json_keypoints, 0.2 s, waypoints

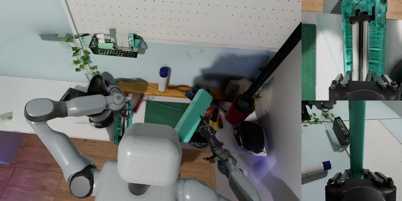R 382 -285 258, 69 57 45, -25 -40 88, 29. L 438 163 36, 10 -5 -99, -11 99 -6, 39. Camera -114 -40 1119, 56 3 -83, 9 -100 2
{"right": {"points": [300.0, -353.0, 203.8, 388.5, -275.1, 236.7, 376.3, -294.4, 279.6]}, "left": {"points": [427.1, 168.6, 154.8, 435.2, 191.9, 33.7, 441.7, 133.3, 37.3]}}

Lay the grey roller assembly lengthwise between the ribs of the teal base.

{"right": {"points": [300.1, -353.2, 203.5, 385.0, -281.0, 249.0, 380.0, -288.9, 266.7]}, "left": {"points": [425.7, 170.0, 149.5, 432.1, 199.1, 27.8, 440.0, 127.6, 32.5]}}
